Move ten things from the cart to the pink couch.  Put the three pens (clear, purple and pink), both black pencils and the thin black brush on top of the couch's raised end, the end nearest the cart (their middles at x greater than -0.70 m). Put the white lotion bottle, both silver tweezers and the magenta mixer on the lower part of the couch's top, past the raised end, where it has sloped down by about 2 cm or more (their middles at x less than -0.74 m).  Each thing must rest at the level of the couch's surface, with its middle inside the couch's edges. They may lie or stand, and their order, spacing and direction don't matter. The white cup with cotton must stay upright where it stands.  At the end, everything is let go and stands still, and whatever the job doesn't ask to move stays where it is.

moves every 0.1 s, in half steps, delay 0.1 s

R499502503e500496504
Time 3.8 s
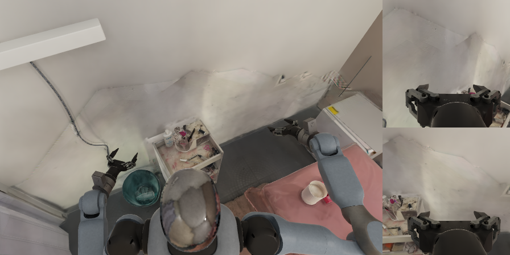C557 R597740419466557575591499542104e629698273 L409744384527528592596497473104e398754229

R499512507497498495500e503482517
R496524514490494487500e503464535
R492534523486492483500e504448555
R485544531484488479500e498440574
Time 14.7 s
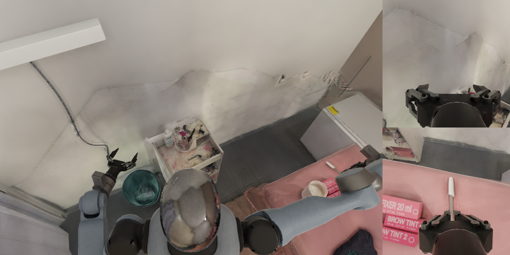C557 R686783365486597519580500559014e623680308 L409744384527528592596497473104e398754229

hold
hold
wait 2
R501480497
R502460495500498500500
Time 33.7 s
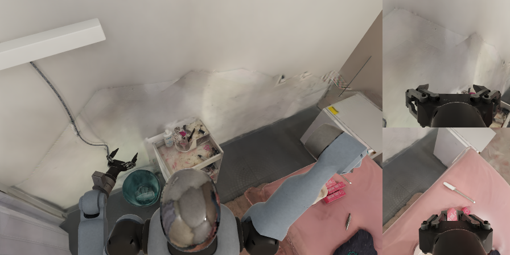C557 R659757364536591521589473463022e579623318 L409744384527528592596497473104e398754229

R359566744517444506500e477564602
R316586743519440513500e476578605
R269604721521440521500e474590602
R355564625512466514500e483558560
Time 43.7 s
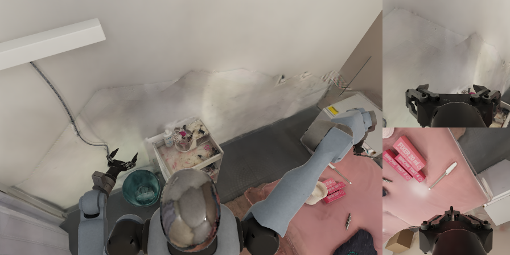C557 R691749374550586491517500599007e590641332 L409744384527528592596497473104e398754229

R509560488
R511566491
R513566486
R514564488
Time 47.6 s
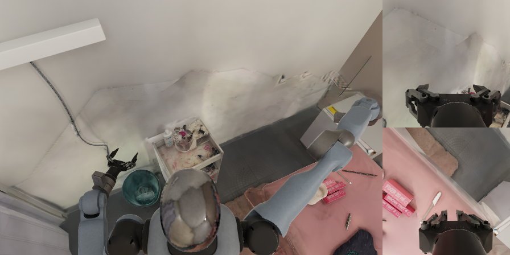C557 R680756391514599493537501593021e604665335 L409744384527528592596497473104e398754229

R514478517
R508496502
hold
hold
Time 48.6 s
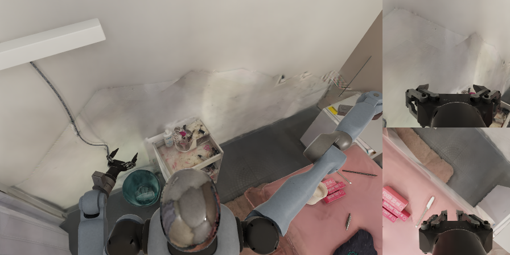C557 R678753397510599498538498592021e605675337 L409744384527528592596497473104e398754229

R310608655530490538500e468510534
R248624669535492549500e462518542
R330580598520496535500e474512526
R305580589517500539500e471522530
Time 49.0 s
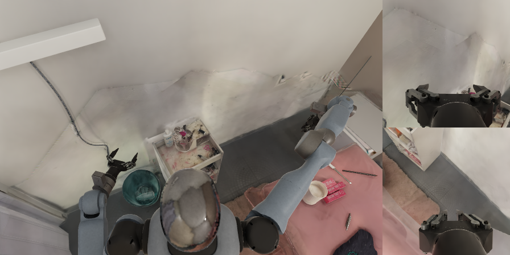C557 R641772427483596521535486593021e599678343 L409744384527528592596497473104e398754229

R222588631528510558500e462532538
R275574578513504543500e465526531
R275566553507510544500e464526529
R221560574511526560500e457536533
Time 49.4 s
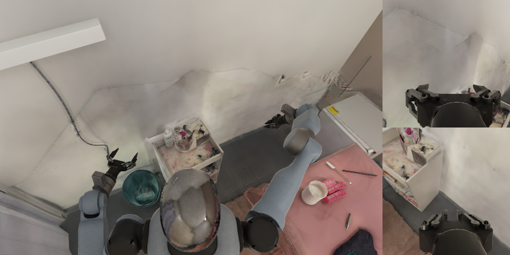C557 R597785448456582537545485588021e592683350 L409744384527528592596497473104e398754229

R271560530501510543500e459532530
R289558504491516542500e464532525
R269548517490534552500e458542523
R302552483487514537500e462532522
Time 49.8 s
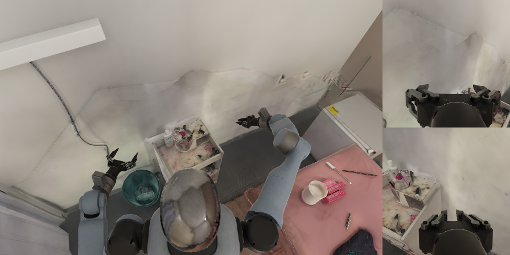C557 R552794459438561550563501577021e586689354 L409744384527528592596497473104e398754229

R328550463482514533500e466530517
R335544476477530536500e467534514
R289560435468520536500e455540518
R344548434474514526500e467530511
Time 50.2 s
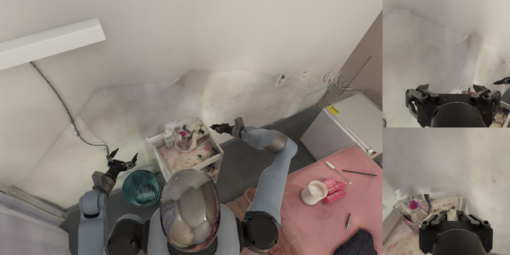C557 R513804455432550553571529564021e578696359 L409744384527528592596497473104e398754229

R418526461485510513500e482516505
R466512480493502504500e492506502
R489502492
R496502497
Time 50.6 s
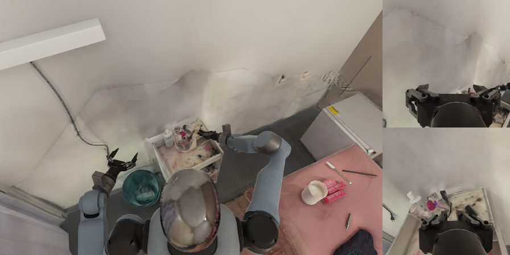C557 R498809448430549552571542557021e574699360 L409744384527528592596497473104e398754229

hold
hold
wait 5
R486512512499500503500
R475520521
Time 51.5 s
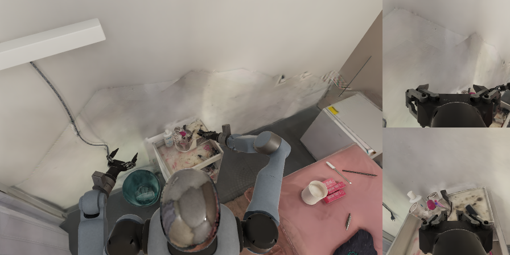C557 R497809448430549551571542557021e573700360 L409744384527528592596497473104e398754229

R479518519
R486512519
R487510519
R485510513501502502500
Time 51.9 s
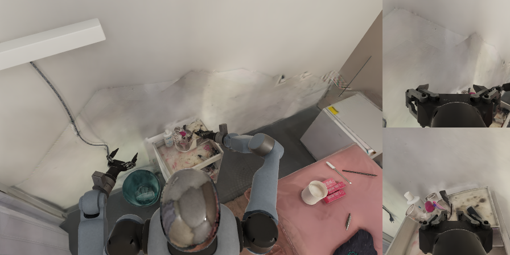C557 R493813452429549551571543557021e569705361 L409744384527528592596497473104e398754229

R489508513
R492508511
R492506511e480506505
R491506509e480506505
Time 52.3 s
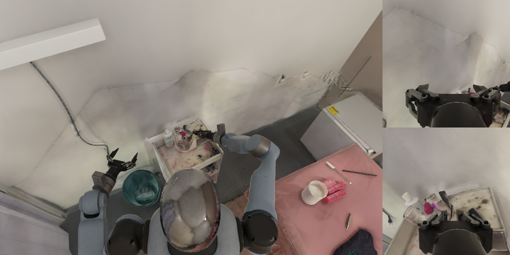C557 R490814454429548552571543556021e566709361 L409744384527528592596497473104e398754229

R492508507
R497506506
R499502503
hold
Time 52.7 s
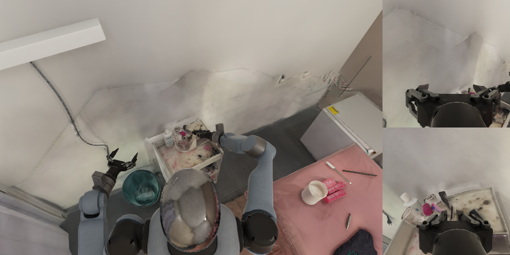C557 R488816455429548552571543556021e563710362 L409744384527528592596497473104e398754229

hold
hold
R501500502498500501479
R501500502498500501479
R502498503500500500488
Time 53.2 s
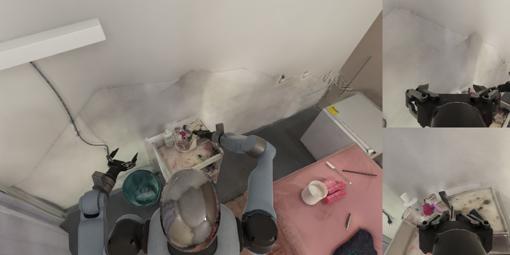C557 R488816455429548551570543556008e563710362 L409744384527528592596497473104e398754229

hold
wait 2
R510474506
R521448513
R535420526
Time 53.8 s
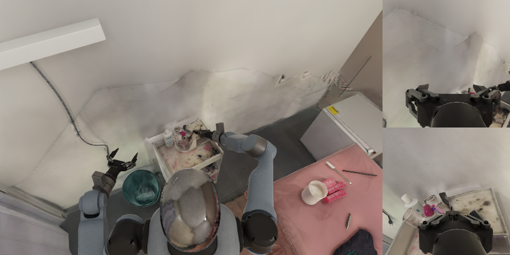C557 R489813456429549551570544556002e564707362 L409744384527528592596497473104e398754229

R537412525
R537404521
R538400515
R536398503
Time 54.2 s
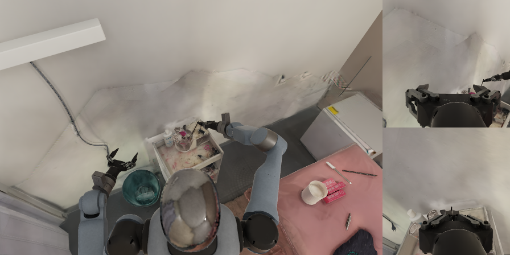C557 R497794461429548552571543556002e571694361 L409744384527528592596497473104e398754229

R533398493
R529398486
R530398483
R516440488
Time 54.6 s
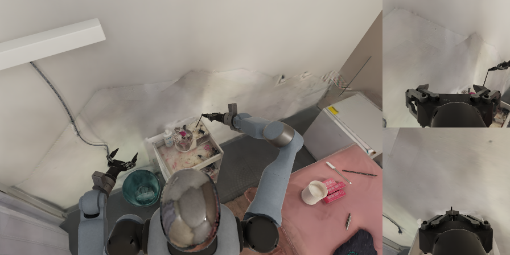C557 R504773460429548552570543556002e578679357 L409744384527528592596497473104e398754229

R505482493
R500508491
R503504496
R503504498
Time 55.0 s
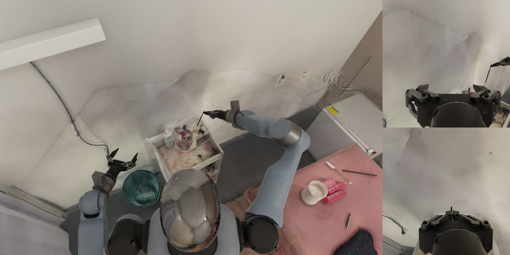C557 R505768459429548551570543556002e581673355 L409744384527528592596497473104e398754229

R502502499
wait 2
R506502499501500497499e502498499
R521506497504498491499e504494495
R545510498507494484499e506486494
R569512496510490476499e507478492
R596514495512488468499e509472488
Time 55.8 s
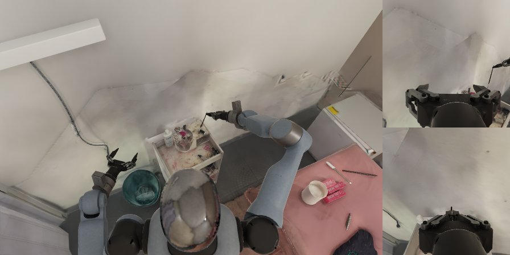C557 R511771458432553550572535560002e582671354 L409744384527528592596497473104e398754229

R619512495515486462499e512466484
R640516488514482455499e513464481
R660516479509480451499e515460478
R684510472507480448499e515456473
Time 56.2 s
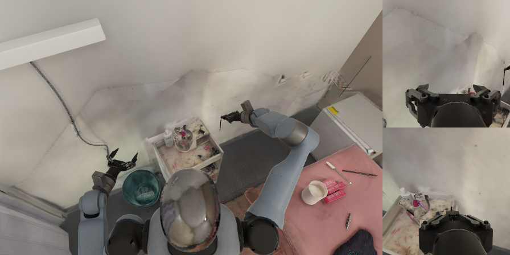C557 R536776454444568547569508571002e584665351 L409744384527528592596497473104e398754229

R702504464505480444499e516454471
R717498449502480442499e518454467
R728488436497480442499e519454464
R737480420491480443499e518456462
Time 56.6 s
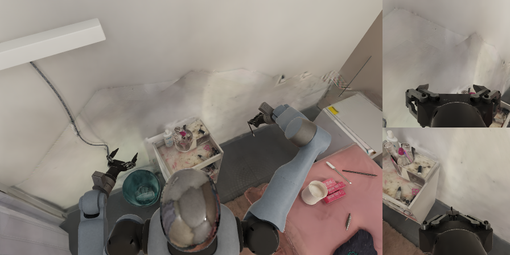C557 R579778444469586541554480582002e587656345 L409744384527528592596497473104e398754229

R742470403485482444499e517460461
R742458392482484444499e516460459
R733448380480486447499e516462459
R718440369474490453499e514466460
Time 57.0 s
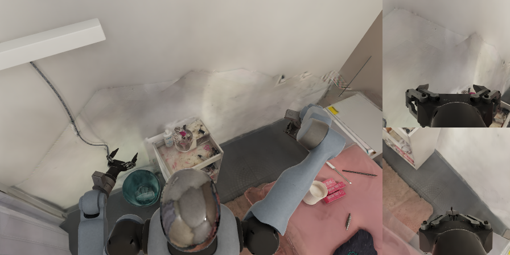C557 R629772422503596527531473591002e591648337 L409744384527528592596497473104e398754229

R704434360471494457499e515470462
R683430365474494462499e513472463
R659432367474496466499e513476465
R637434373474498471499e510480469
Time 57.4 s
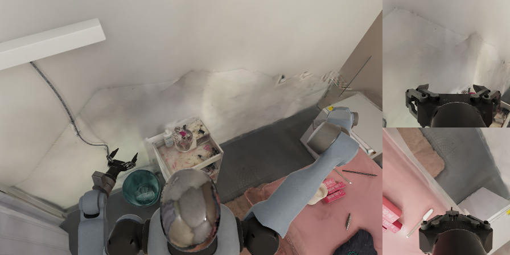C557 R670760393532595508519486597002e594642329 L409744384527528592596497473104e398754229

R608440389478500478499e508484473
R584450409481500483499e508488477
R560462434486500487499e507492484
R533476465492500493499e502496492
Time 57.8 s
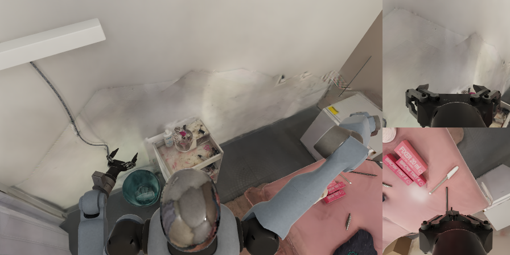C557 R691749371546588494517499599002e596639324 L409744384527528592596497473104e398754229

R512488489e501498497
R502494499
R501498502
hold
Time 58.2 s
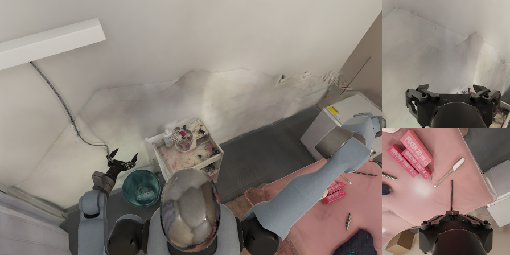C557 R694747367548587491517501599002e596639324 L409744384527528592596497473104e398754229

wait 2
R505526497
R511554491
R515572485
R514572488
R511560491
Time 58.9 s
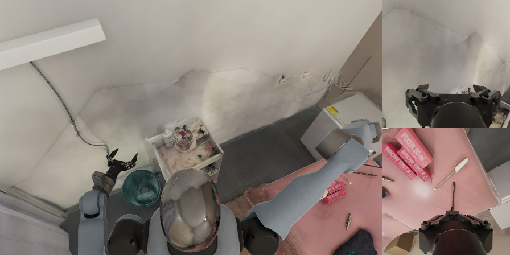C557 R696758366548587491517501599002e599644325 L409744384527528592596497473104e398754229

R513560490
R516562491
R515562489
R509538495
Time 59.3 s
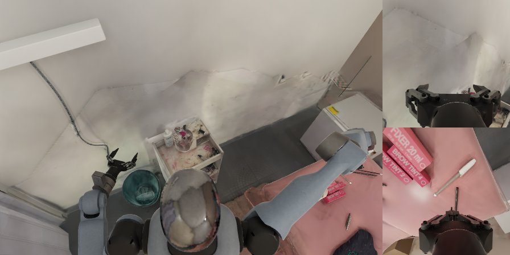C557 R698770363548588491517501599002e603651327 L409744384527528592596497473104e398754229

R507530501
R506530503
R503532498
R502526499
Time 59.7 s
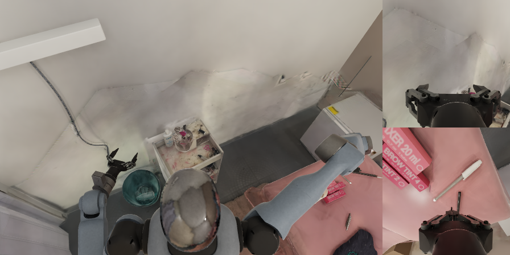C557 R700778363548587491517501599002e605656328 L409744384527528592596497473104e398754229

R504520503
R503516501
R503514501
R502514503
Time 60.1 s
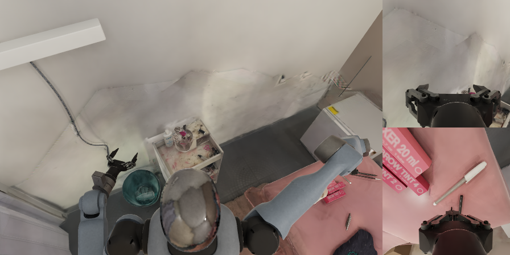C557 R700782362548587491516501599002e606659329 L409744384527528592596497473104e398754229

R501516502
R501512502
R501506502
hold
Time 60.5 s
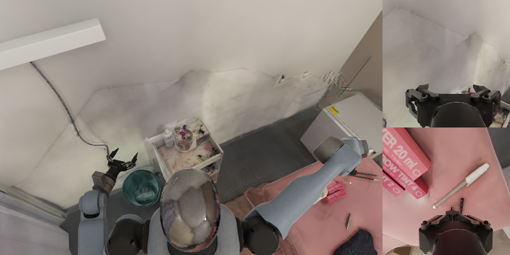C557 R700784362548587491516501599002e606661330 L409744384527528592596497473104e398754229

hold
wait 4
R500500500500500500521
R500500500500500500521
R500500500500500500516
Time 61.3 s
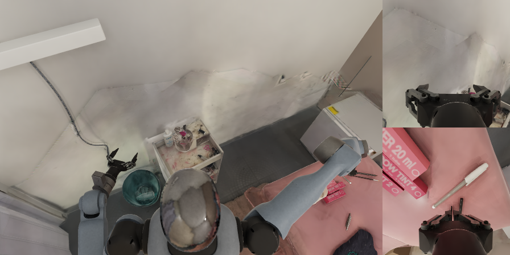C557 R700784362548587491516501599012e606661330 L409744384527528592596497473104e398754229

hold
hold
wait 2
R492482502
R484464504
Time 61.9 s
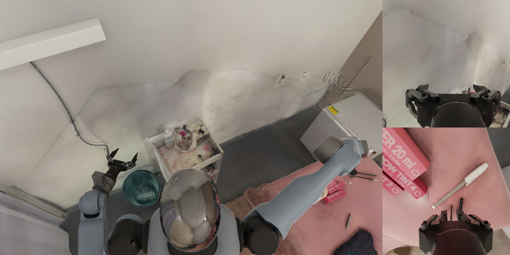C557 R700784362548587491517501599021e606660330 L409744384527528592596497473104e398754229

R480446509
R480440509
R481432511
R482426513
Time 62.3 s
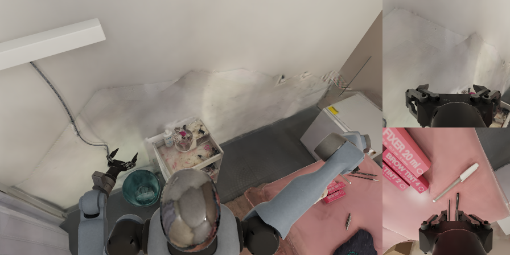C557 R697773364548587491517501599021e603653328 L409744384527528592596497473104e398754229

R489452509
R495484503
R496502493
R497502495
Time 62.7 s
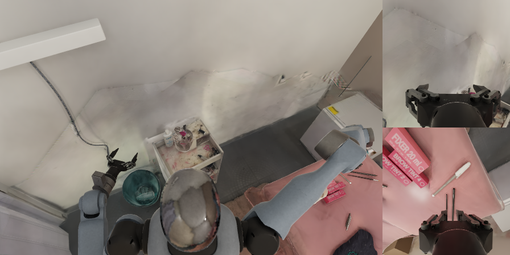C557 R695765366548587492516500599021e601648327 L409744384527528592596497473104e398754229

R497502495
R497502495
hold
hold
hold
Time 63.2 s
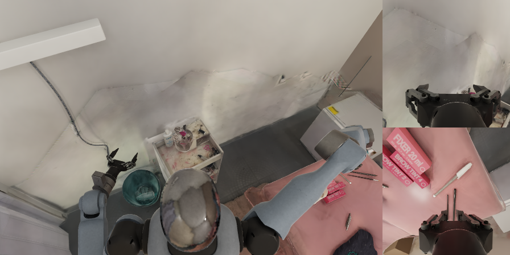C557 R695766365548587491517501599021e600648327 L409744384527528592596497473104e398754229

hold
R491504512503498501500e498500501
R466522549509494504500e494502510
R427544598518488511500e488508523
R382566642524482519500e479516537
R336584670530478525500e474522544
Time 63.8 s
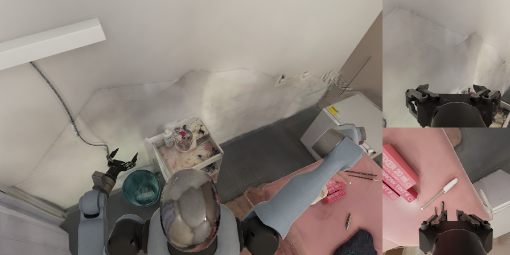C557 R685771379543590502511492599021e599649330 L409744384527528592596497473104e398754229

R289596687535476531500e469528552
R243602688539476538500e463536557
R337564603520486523500e477524536
R311566592520486528500e475532537
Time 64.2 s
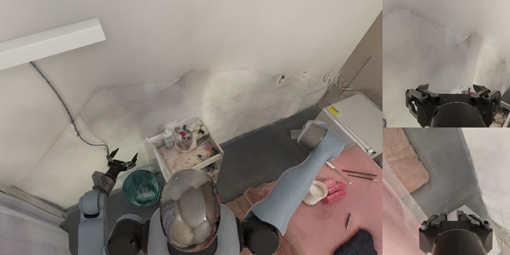C557 R643788416521593531500468595021e592654340 L409744384527528592596497473104e398754229

R229576627535488542500e467548551
R283558583520488532500e470534540
R280552557517494534500e470540537
R215550573527500549500e464560546
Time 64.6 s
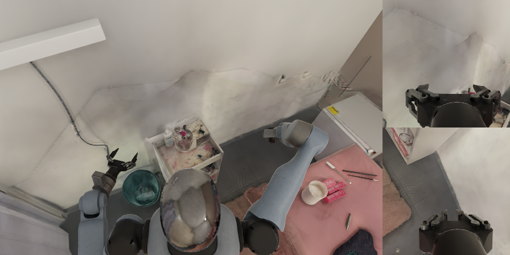C557 R601799436497587549503452587022e586661348 L409744384527528592596497473104e398754229

R268544536515494535500e468544536
R286534510511502535500e469548531
R241522517518514549500e463568537
R284524491507502537500e466552529
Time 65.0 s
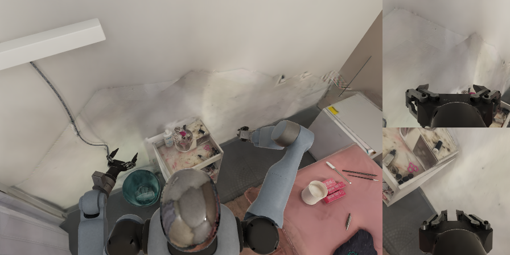C557 R551805446474574562522441578022e581671355 L409744384527528592596497473104e398754229

R315520473503508535500e470554524
R296504479507522544500e464570525
R241508439498520554500e449584528
R289502430492524548500e456580520
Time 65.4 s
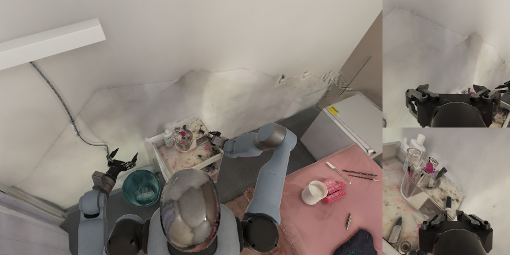C557 R506807443460560569546448572022e572684360 L409744384527528592596497473104e398754229

R334498433489524538500e463572512
R364498434488522532500e465564508
R400498444489518525500e472554504
R431500454491514517500e480540502
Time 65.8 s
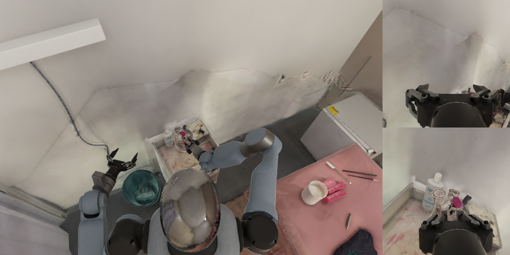C557 R475806430458553573570468564022e565697363 L409744384527528592596497473104e398754229

R462500473494508510500e488524500
R483502486e496510500
hold
hold
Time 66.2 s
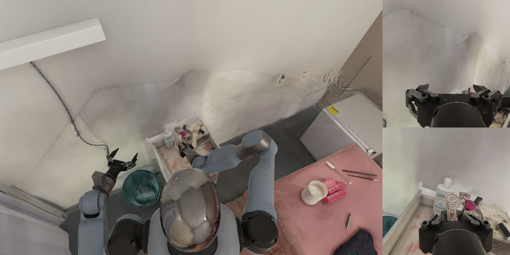C557 R467806426458553573574474562022e562702363 L409744384527528592596497473104e398754229

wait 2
R491514517
R484522529
R489518529
R494514526
R492514523
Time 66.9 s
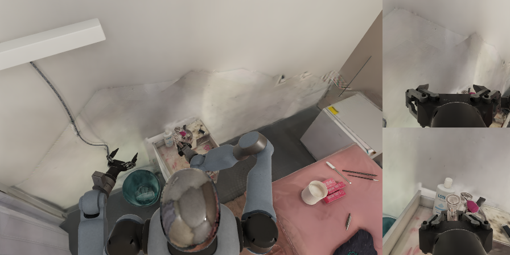C557 R465809429457553573575475562022e559705364 L409744384527528592596497473104e398754229

R492514523
R495512519
R497510515
R496508514
